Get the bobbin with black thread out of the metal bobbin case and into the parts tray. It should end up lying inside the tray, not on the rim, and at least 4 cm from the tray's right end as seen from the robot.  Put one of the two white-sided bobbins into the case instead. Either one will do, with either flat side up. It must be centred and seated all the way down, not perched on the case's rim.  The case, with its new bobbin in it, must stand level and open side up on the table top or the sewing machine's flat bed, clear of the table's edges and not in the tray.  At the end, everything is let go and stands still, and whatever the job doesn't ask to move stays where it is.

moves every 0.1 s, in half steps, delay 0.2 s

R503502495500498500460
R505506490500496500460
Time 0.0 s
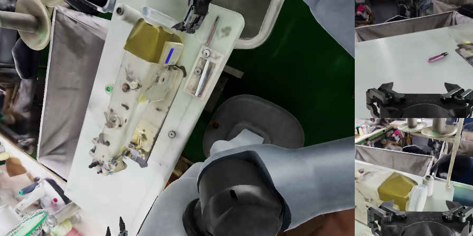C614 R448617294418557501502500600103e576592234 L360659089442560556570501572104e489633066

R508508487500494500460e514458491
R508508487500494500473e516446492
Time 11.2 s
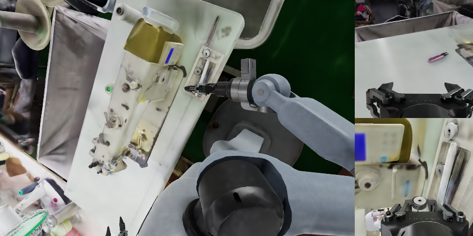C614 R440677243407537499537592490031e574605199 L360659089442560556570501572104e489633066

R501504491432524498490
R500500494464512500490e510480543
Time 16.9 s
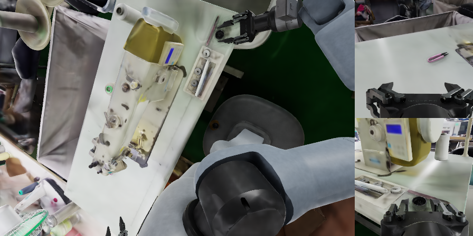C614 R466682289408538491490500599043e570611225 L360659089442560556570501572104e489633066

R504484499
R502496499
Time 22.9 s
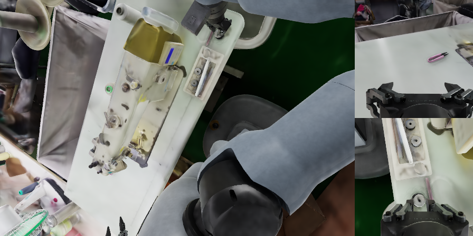C614 R467678289490598486417500556025e556579271 L360659089442560556570501572104e489633066

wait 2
R503504501
R503508501
R503510501
R503510501
R500508500e492486509
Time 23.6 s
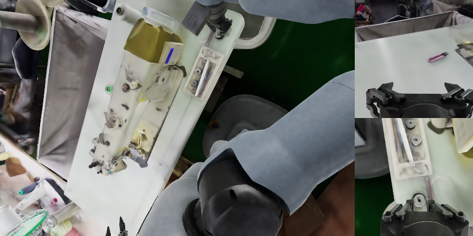C614 R467678289490598486417500556025e556579271 L360659089442560556570501572104e489633066

R497506499e491484511
R497504499
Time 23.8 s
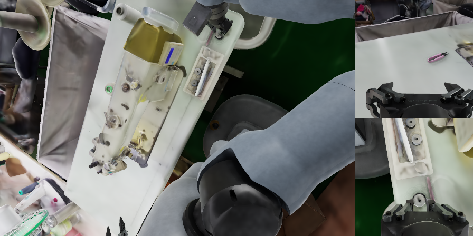C614 R467679289490598486417500556025e556578271 L360659089442560556570501572104e489633066

R497504499
R497502497
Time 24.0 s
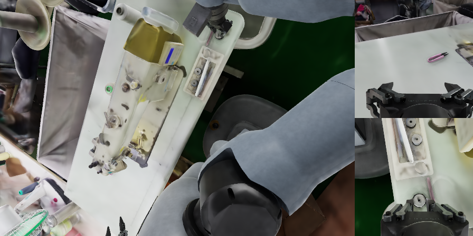C614 R467680288490599486417500556025e555577272 L360659089442560556570501572104e489633066

R499504498487500506500
R500504500475498515500
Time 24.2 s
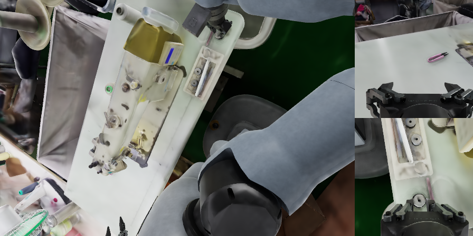C614 R467680288490599486417500556025e555577272 L360659089442560556570501572104e489633066

R504504513472502518500
R507504515472504518500
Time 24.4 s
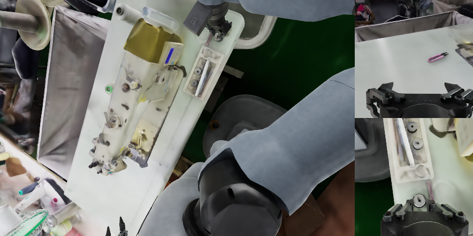C614 R466680287487597479416500555025e555577272 L360659089442560556570501572104e489633066

R506504513485504511500
R506504513
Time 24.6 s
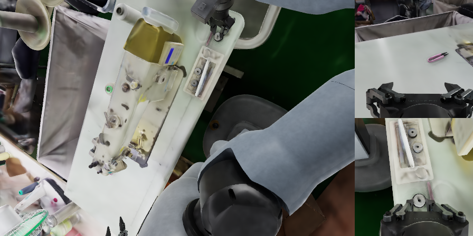C614 R466680287480593469416500554025e556578272 L360659089442560556570501572104e489633066

Re497492505
Re496492506
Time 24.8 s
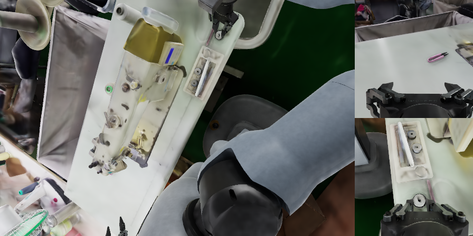C614 R467681288477591466417500556025e556578271 L360659089442560556570501572104e489633066

hold
hold
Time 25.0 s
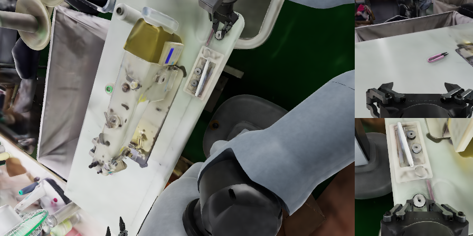C614 R467681288477591466417500556025e556578271 L360659089442560556570501572104e489633066

hold
hold
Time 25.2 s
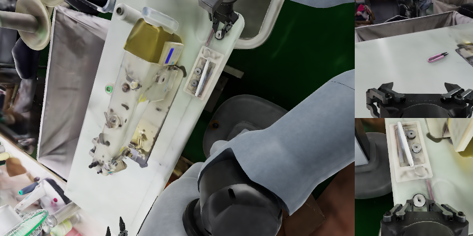C614 R467681289477591466417500556025e556578272 L360659089442560556570501572104e489633066

R500500500500500500514
R500500500500500500510
R498500501500500500507
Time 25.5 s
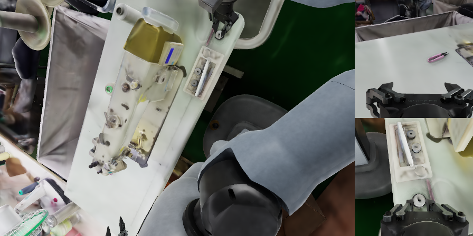C614 R467681289477591466417500556026e556578272 L360659089442560556570501572104e489633066

hold
hold
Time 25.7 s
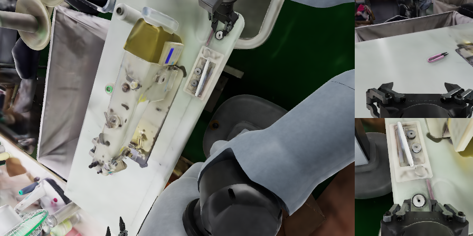C614 R467681289477591466417500556034e556578272 L360659089442560556570501572104e489633066

hold
R502488499
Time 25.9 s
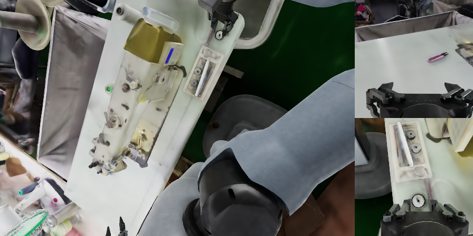C614 R467681289477591466417500556034e556577272 L360659089442560556570501572104e489633066

R500476500
R499476498
R499476496500498500523
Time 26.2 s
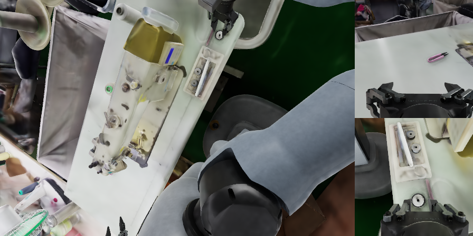C614 R467679289477591466417500556034e556578271 L360659089442560556570501572104e489633066

R501472496499500498523
R499470496500500500517e506486498
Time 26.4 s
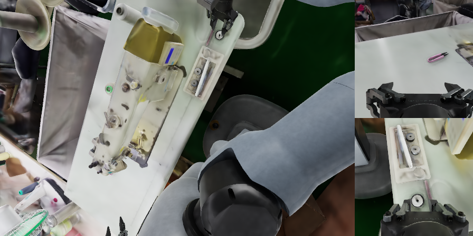C614 R467677289477591466417500556037e557578271 L360659089442560556570501572104e489633066

R499470496500500500505e506482498
R503472497
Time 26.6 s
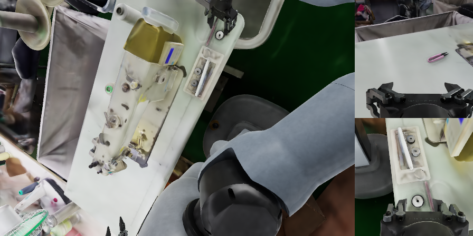C614 R467674289477591466417500556054e557578270 L360659089442560556570501572104e489633066

R501470496
R499470496
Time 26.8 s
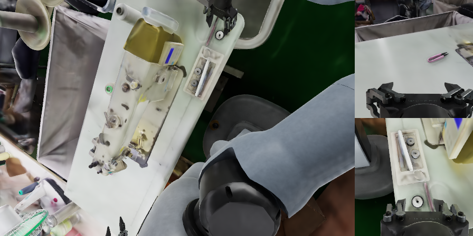C614 R467671289477591466417500556057e558576270 L360659089442560556570501572104e489633066

R499474496e502482499
R499486496e501482502
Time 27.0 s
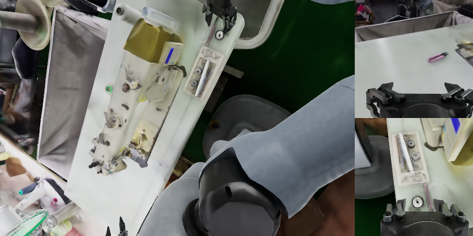C614 R467668289477591466417500556057e558576269 L360659089442560556570501572104e489633066

R501498497
hold
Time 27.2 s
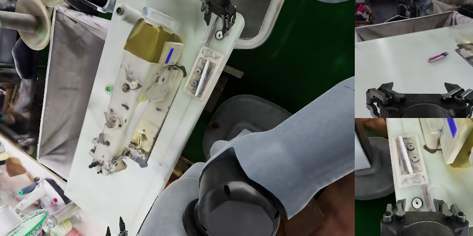C614 R467666289477591466417500556057e559575269 L360659089442560556570501572104e489633066

hold
hold
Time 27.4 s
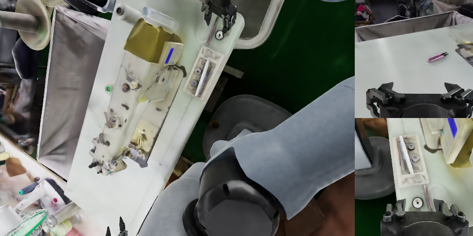C614 R467666289477591466417500556057e559574269 L360659089442560556570501572104e489633066

hold
hold
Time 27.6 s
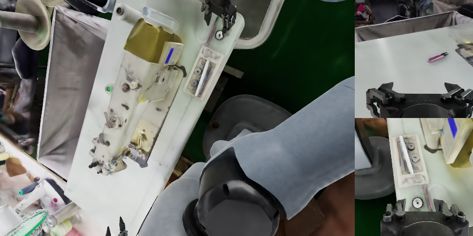C614 R467666289477591466417500556057e559574269 L360659089442560556570501572104e489633066

hold
hold
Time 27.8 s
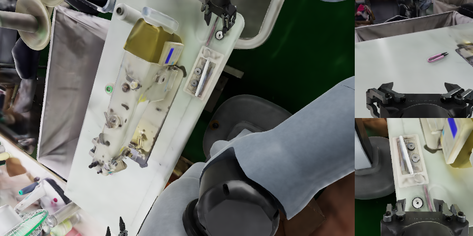C614 R467666289477591466417500556057e559574269 L360659089442560556570501572104e489633066

hold
hold
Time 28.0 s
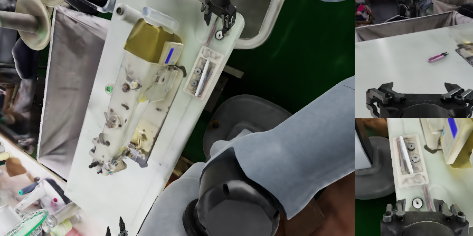C614 R467666289477591466417500556057e559574269 L360659089442560556570501572104e489633066

hold
hold
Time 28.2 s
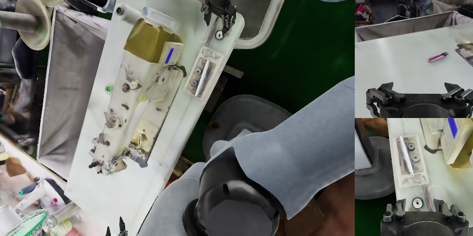C614 R467666289477591466417500556057e559574269 L360659089442560556570501572104e489633066

hold
hold
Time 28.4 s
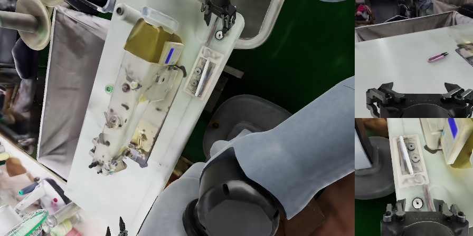C614 R467666289477591466417500556057e559574269 L360659089442560556570501572104e489633066

done
